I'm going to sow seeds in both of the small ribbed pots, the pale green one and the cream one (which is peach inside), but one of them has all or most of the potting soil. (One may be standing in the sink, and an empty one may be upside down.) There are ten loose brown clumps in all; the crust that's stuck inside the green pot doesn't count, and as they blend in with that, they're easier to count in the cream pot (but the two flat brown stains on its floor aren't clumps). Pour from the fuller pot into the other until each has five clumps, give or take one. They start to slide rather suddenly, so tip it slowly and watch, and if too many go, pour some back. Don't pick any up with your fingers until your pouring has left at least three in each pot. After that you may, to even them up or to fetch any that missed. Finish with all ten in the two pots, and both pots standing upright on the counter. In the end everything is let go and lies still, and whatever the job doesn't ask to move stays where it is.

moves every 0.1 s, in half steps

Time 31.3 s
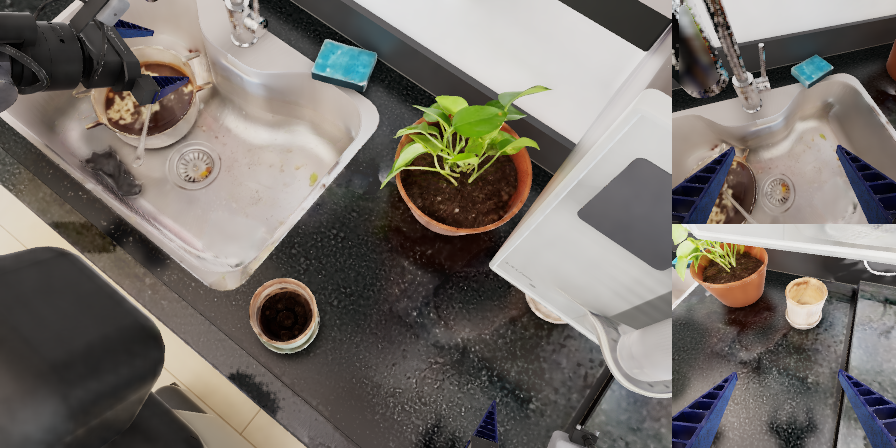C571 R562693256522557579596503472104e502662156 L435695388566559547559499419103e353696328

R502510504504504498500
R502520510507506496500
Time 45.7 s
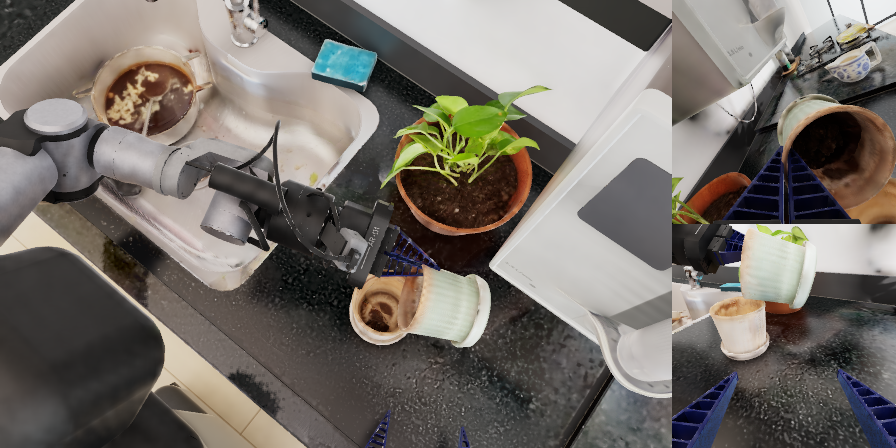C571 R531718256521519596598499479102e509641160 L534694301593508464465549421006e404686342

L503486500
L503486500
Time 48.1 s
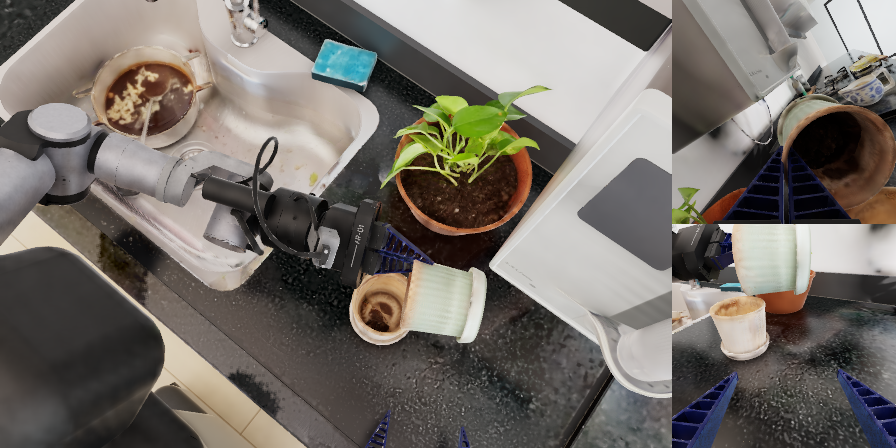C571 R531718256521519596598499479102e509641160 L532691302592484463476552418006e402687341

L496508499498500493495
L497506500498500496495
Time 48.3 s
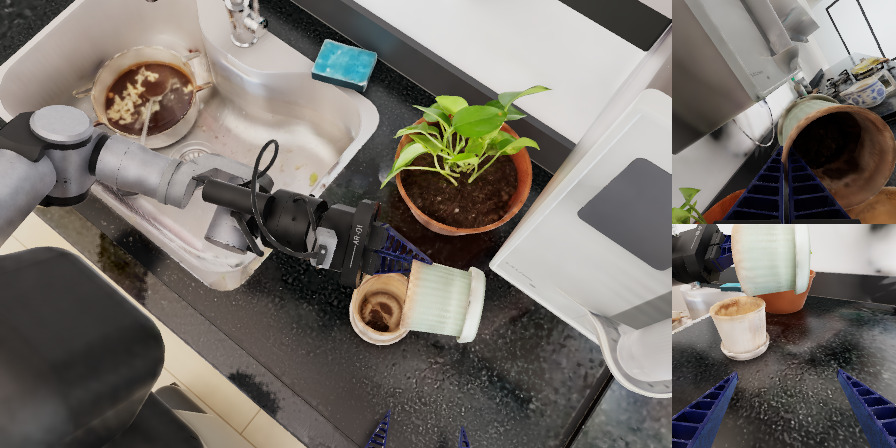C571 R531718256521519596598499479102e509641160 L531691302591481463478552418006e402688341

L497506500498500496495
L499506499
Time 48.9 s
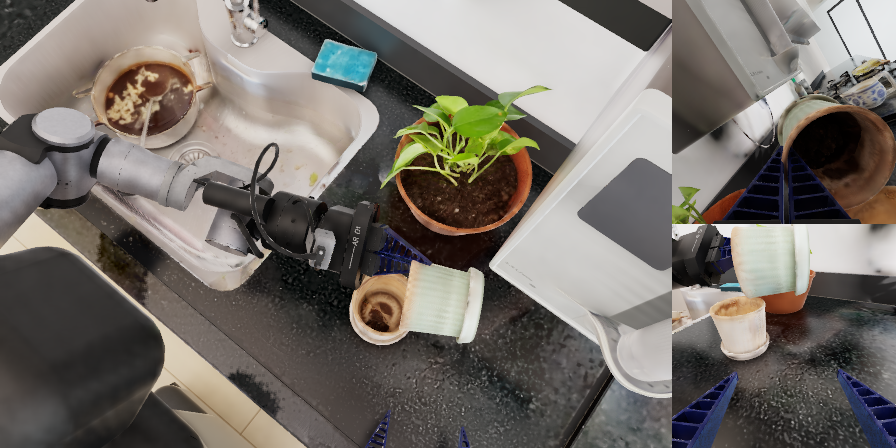C571 R531718256521519596598499479102e509641160 L531692302591479464479552417006e403689340

hold
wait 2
L475504504498500496495
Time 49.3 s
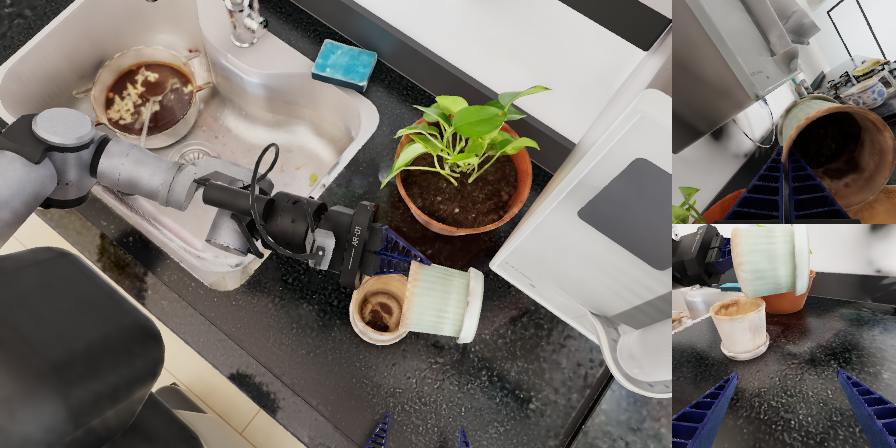C571 R531718256521519596598499479102e509641160 L530692302591478463479552417006e402689340

L451508508498500490495
L486508503498500493495
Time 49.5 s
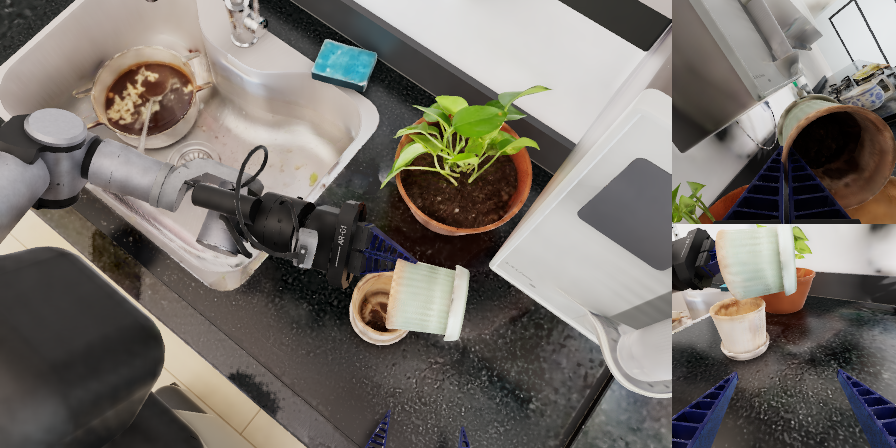C571 R531718256521519596598499479102e509641160 L526693303590475464481552417006e400690340

L532500492
L531492491
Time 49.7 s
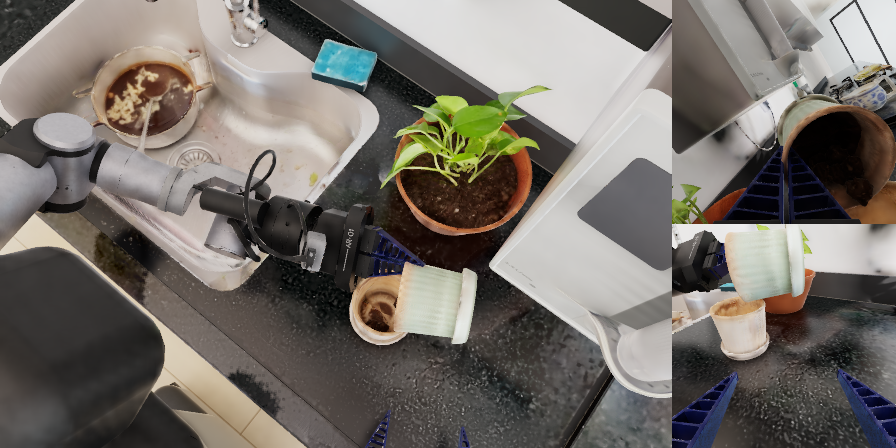C571 R531718256521519596598499479102e509641160 L530693302590474464481552417006e402691339

L511496500
hold
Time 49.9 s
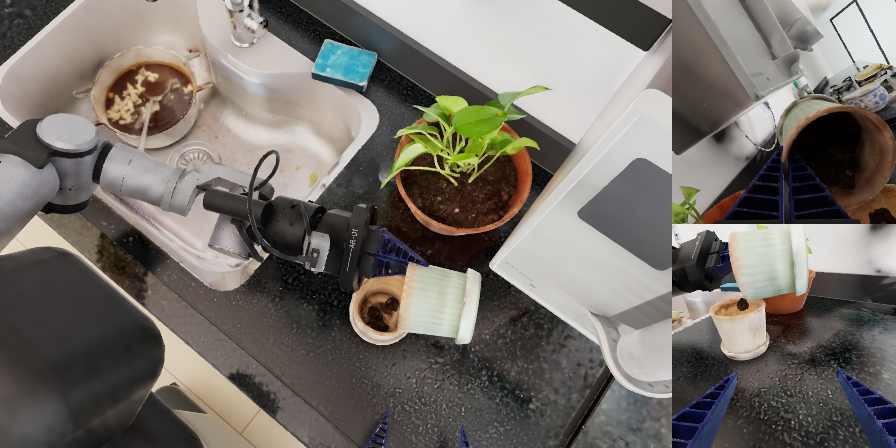C571 R531718256521519596598499479102e509641160 L530693302590475464481552417006e403690339

hold
hold
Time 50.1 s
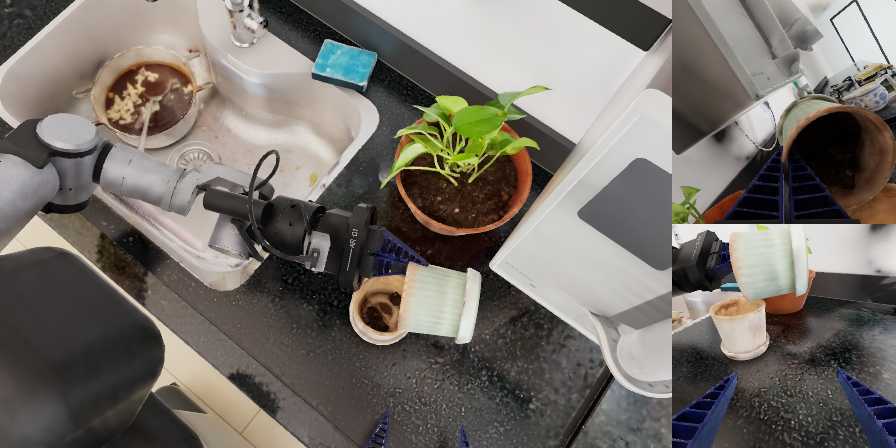C571 R531718256521519596598499479102e509641160 L530693302590475464481552417006e403690339

hold
hold
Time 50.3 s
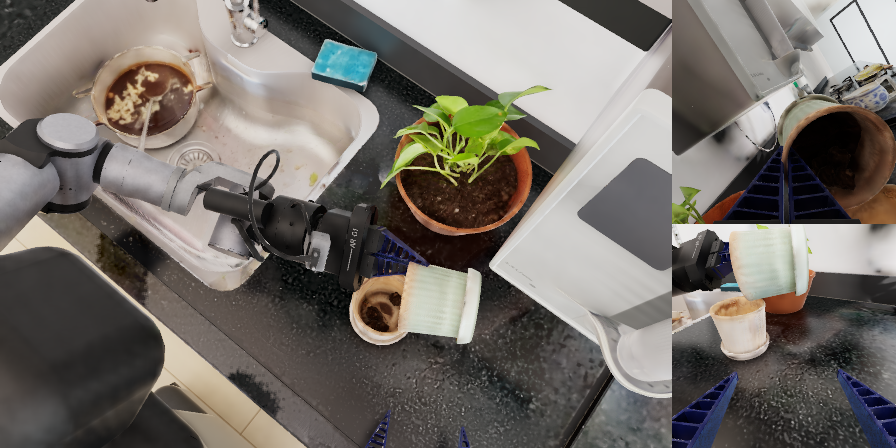C571 R531718256521519596598499479102e509641160 L530692302590475464481552417006e403690339

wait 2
L478500506
L456500511501500501495
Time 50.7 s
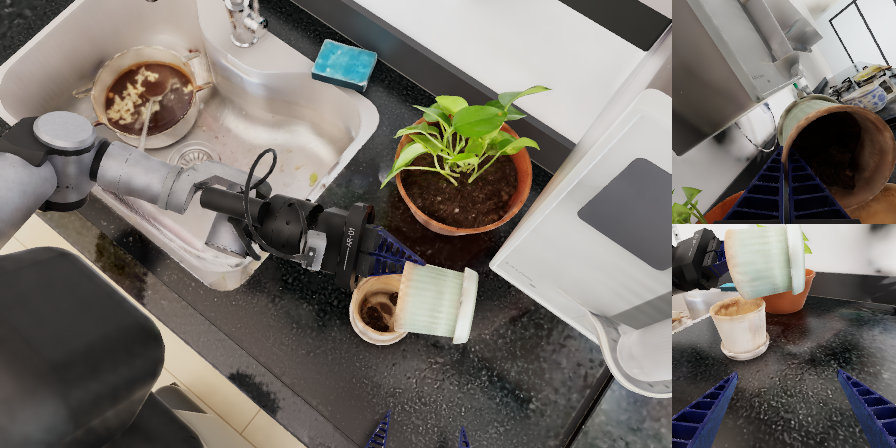C571 R531718256521519596598499479102e509641160 L528692303590475463481552417006e401690340

L489500503
L534494491
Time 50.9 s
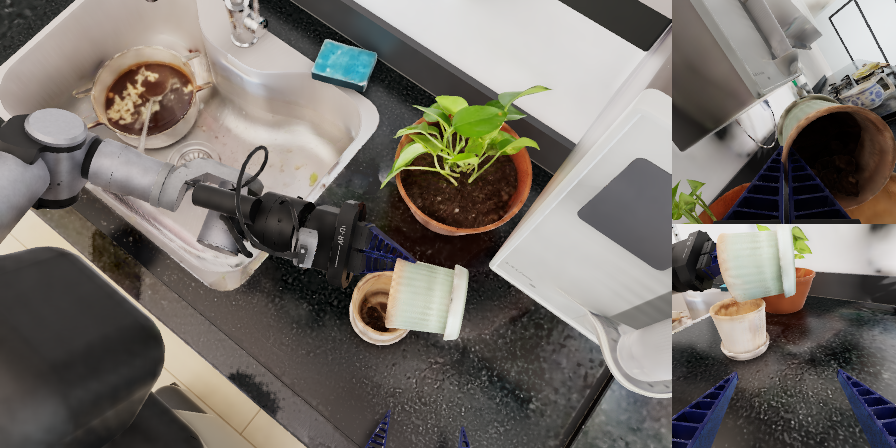C571 R531718256521519596598499479102e509641160 L528693303590475463480552417006e400690340

L532492492
L511496503
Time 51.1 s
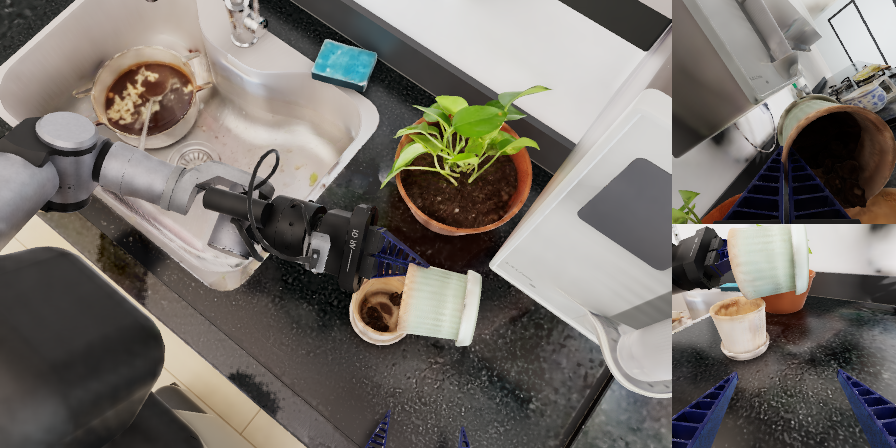C571 R531718256521519596598499479102e509641160 L530692302590475463480552417006e403690339

L502500504
hold
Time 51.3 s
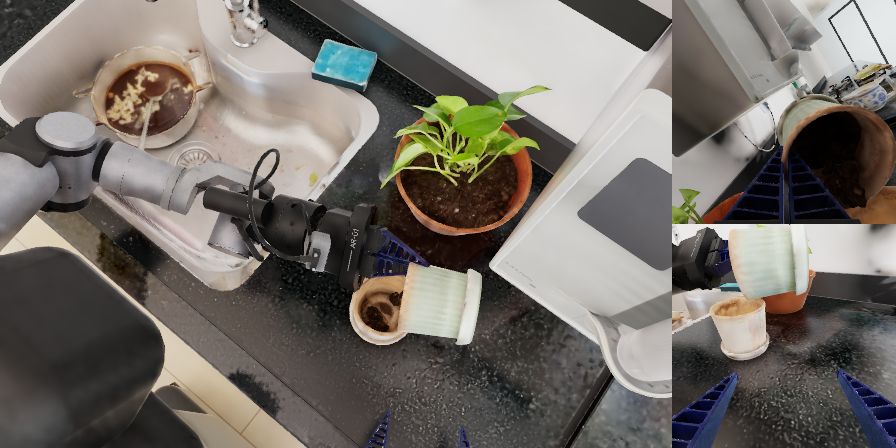C571 R531718256521519596598499479102e509641160 L530692302590475463480552417006e403690339

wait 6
L478504506
L458508512499498499495
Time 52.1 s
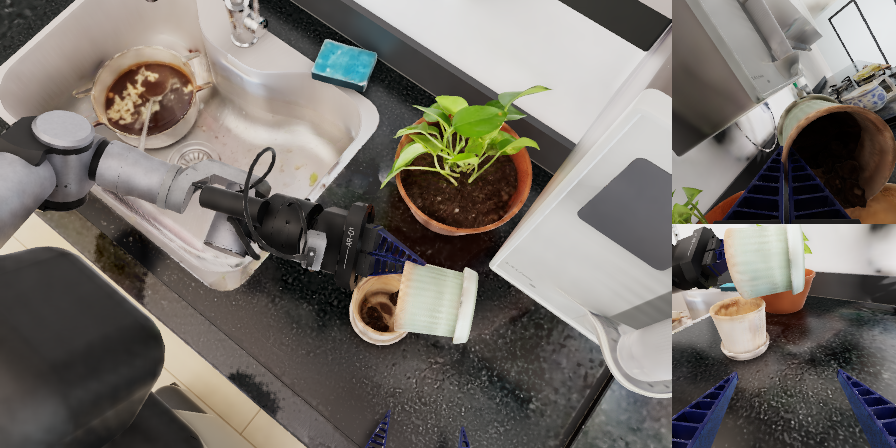C571 R531718256521519596598499479102e509641160 L528692303590475464481552417006e401690340

L489504506
L531496491
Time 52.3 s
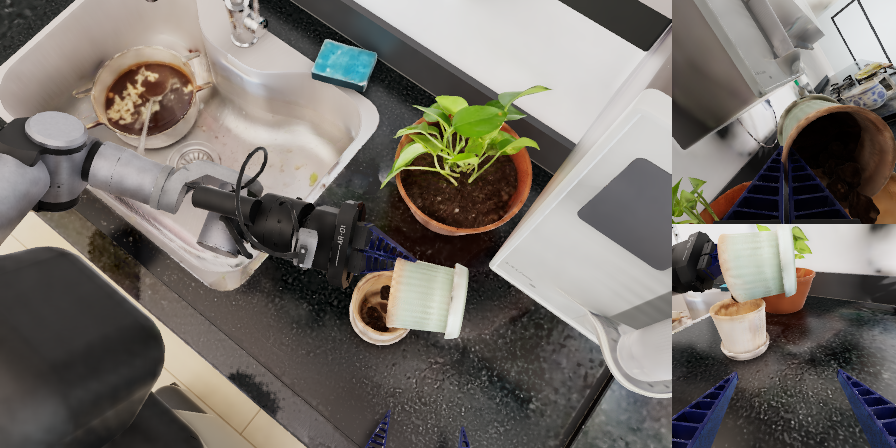C571 R531718256521519596598499479102e509641160 L528693303590475465482552416006e400691340

L531492491
L511496500
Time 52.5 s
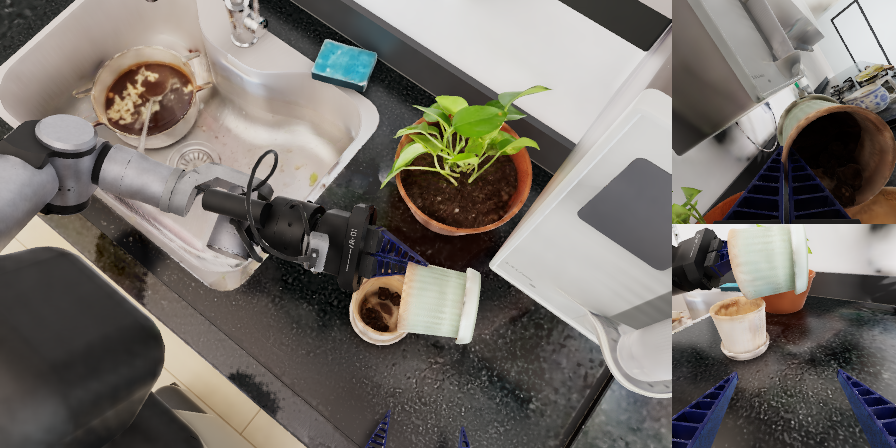C571 R531718256521519596598499479102e509641160 L530692302590474464482552416006e402691339

hold
hold
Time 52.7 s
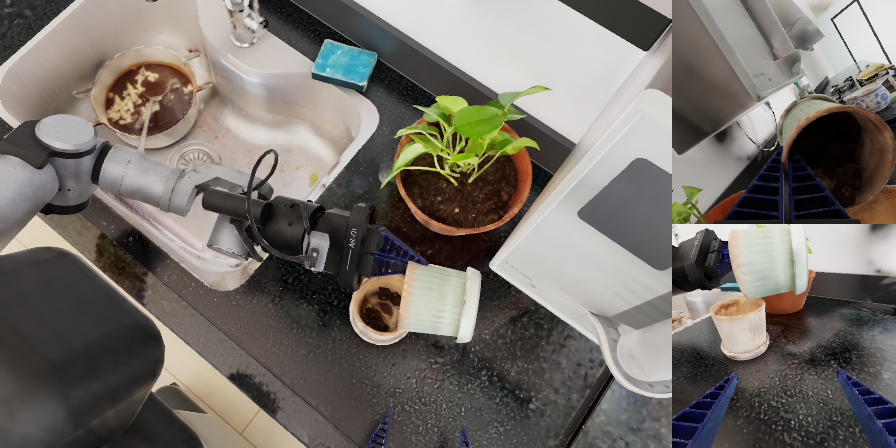C571 R531718256521519596598499479102e509641160 L530692302590474464482552416006e402691339

hold
L503500500502500504495
L504500498502500510495
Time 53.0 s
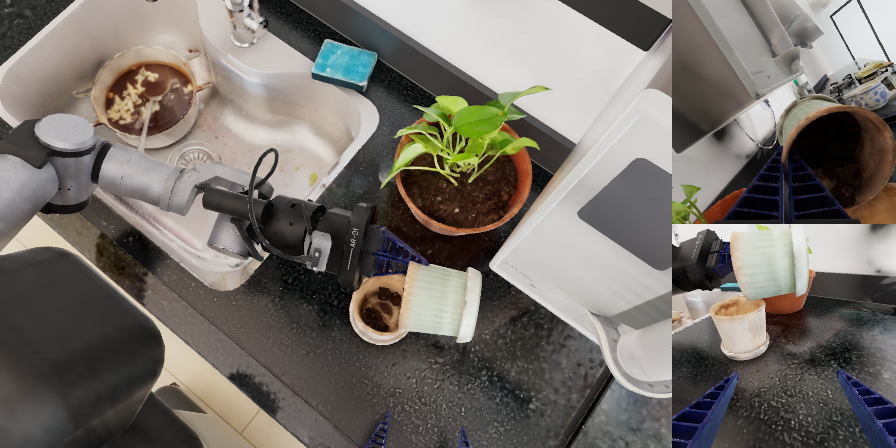C571 R531718256521519596598499479102e509641160 L531693302591477464480552417006e402690339

L508494497505500518495
L510494495506502525495
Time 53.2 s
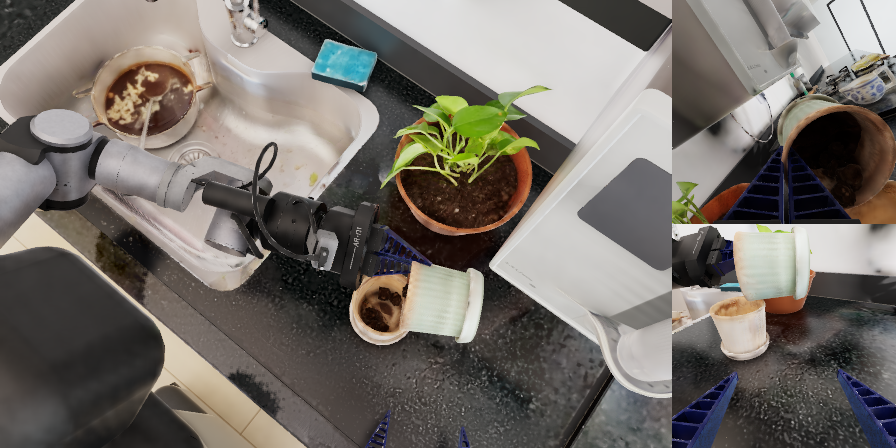C571 R531718256521519596598499479102e509641160 L532693302592485464476552418006e402689340

L508484494507502531495
L508480494507500534495
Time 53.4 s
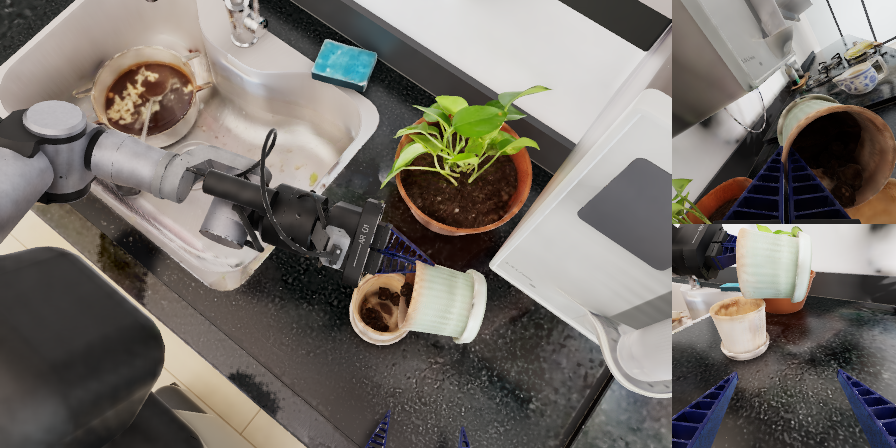C571 R531718256521519596598499479102e509641160 L532693302593494464471550419006e402687342

L494462492505498535495
L481456493502496538495
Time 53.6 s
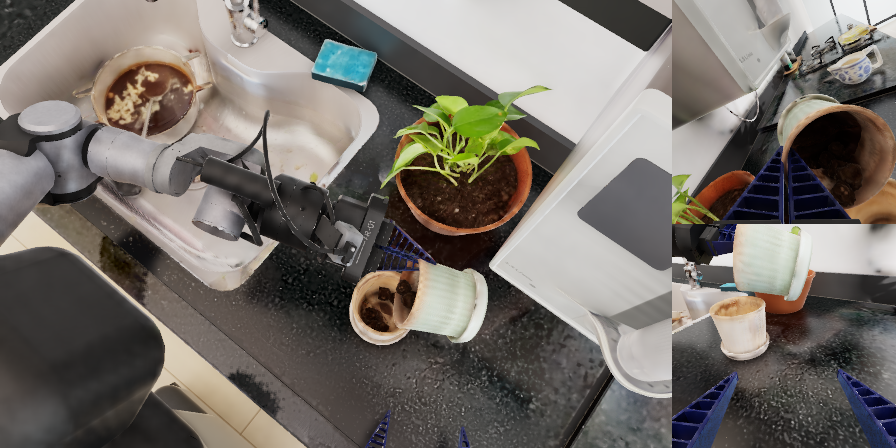C571 R531718256521519596598499479102e509641160 L532690302593512465464546419006e402686342

L463450493503494541495
L452452493504492542495
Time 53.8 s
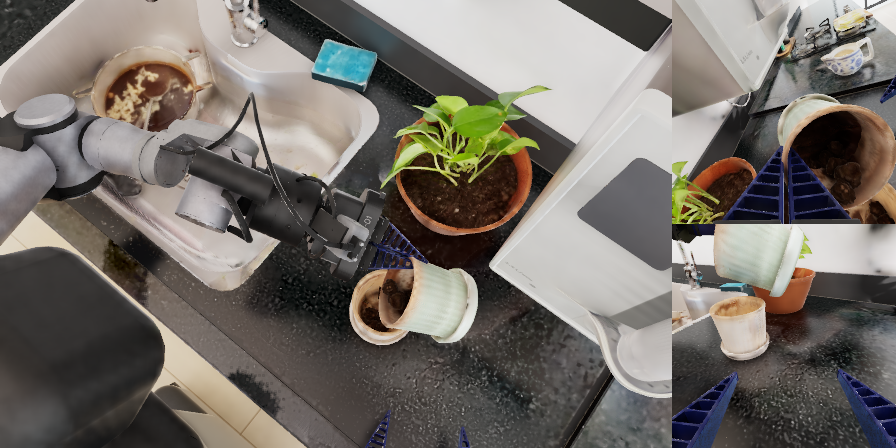C571 R531718256521519596598499479102e509641160 L528686302591527468459540418006e404682344

L442460495504490545495
L438474493506490549495
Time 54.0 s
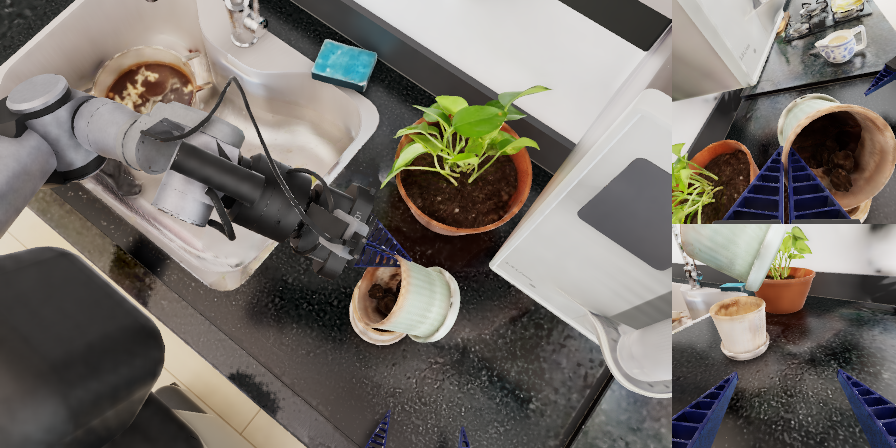C571 R531718256521519596598499479102e509641160 L521683301586543471456532416006e407674346

L438488496504490551495
L438496499504490551495
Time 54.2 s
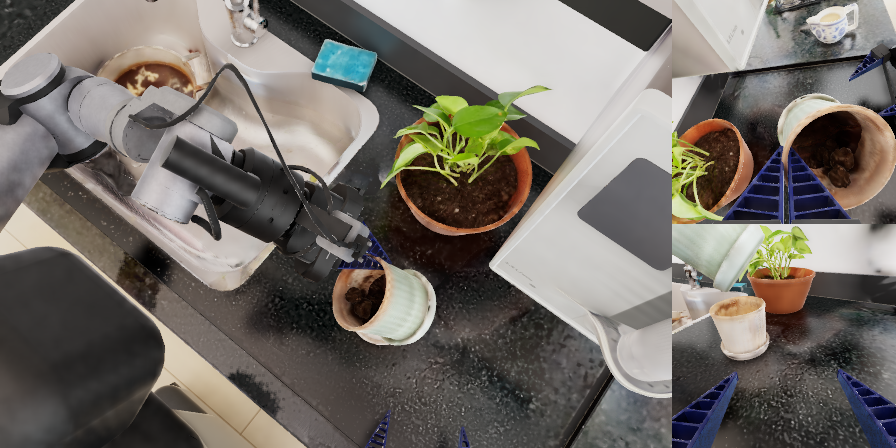C571 R531718256521519596598499479102e509641160 L515683300577559474453524415006e411665347

L438510505506488552495
L439516506506486552495
